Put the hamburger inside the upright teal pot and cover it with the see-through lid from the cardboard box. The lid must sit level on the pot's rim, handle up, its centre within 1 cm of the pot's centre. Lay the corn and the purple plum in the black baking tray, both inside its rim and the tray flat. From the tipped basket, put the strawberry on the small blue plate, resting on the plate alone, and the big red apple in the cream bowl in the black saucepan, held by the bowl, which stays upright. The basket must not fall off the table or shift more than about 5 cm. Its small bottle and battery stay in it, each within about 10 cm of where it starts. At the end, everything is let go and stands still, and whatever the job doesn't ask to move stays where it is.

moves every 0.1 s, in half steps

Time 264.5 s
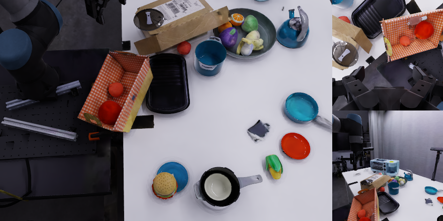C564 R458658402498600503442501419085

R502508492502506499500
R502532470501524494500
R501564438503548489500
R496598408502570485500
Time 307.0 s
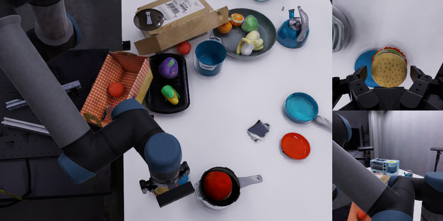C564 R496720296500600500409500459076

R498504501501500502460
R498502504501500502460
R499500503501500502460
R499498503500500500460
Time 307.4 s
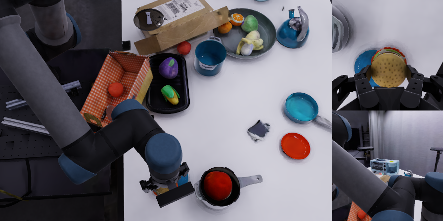C564 R496720296500600500409500459060

R499494503500500500460
R499494503500500500460
R500470507500500500460
R502448511
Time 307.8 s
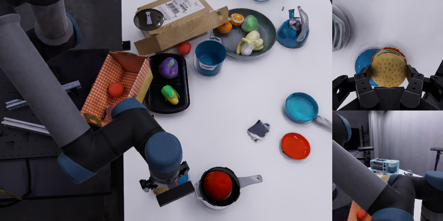C564 R496718297500600500409500459060

R506432520
R510434527
R508456521
R504476510
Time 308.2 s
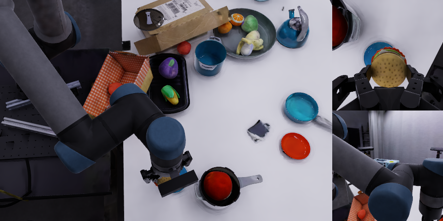C564 R497709300500600500409500459060

R501492502
R501494502
R501496502
hold
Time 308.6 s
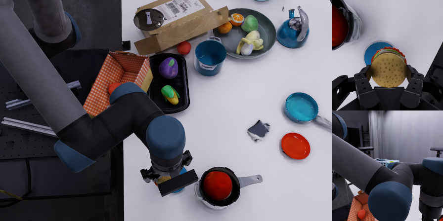C564 R497708300500600500409500459060

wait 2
R511498514500496500490
R544492555500482500490
R588482615500464500490
R623472678500444500490
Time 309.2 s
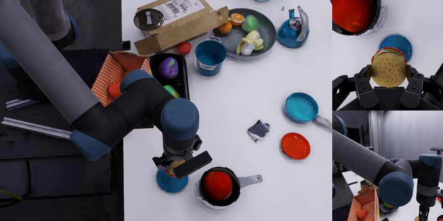C564 R507706314500600500415500447060

R637466730500432500490
R632462771500424500490
R580474684500450500490
R564474696500448500490
